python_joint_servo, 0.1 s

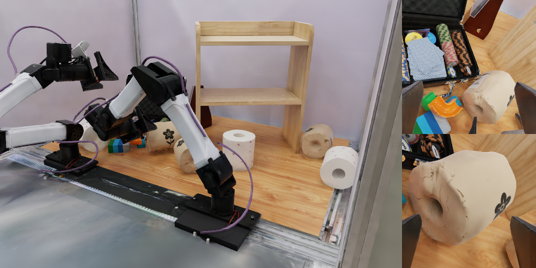R joints 85 129 86 -15 82 25, 205 120 105, 99 0 -12, 6 -84 54, 91. L joints -5 11 36 -33 0 -27, 190 271 281, 99 -10 -14, -3 -89 46, 91. Camera -668 -616 553, 80 45 -38, 49 -87 0
right.servo_j([1.489, 2.243, 1.494, -0.261, 1.425, 0.429])
right.gripper.move(0.091)
left.servo_j([-0.093, 0.193, 0.635, -0.580, -0.004, -0.473])
left.gripper.move(0.091)

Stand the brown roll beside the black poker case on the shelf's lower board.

right.servo_j([1.478, 2.225, 1.448, -0.115, 1.399, 0.323])
